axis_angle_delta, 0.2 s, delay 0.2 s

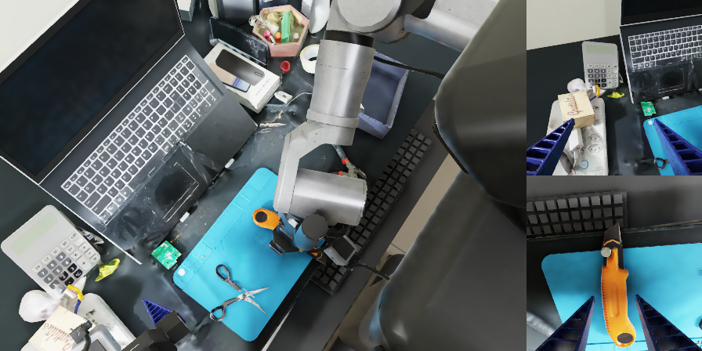R 228 14 22, 0 0 -100, 5 100 0, 54. L 338 318 218, 78 -21 -59, -26 -96 0, 103. Camera 149 219 955, 20 -27 -94, -81 -59 0

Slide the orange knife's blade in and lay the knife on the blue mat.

right position: 0.0 0.0 0.0; rotation: 0.02 0.01 1.00 0.4; gripper: 0.0
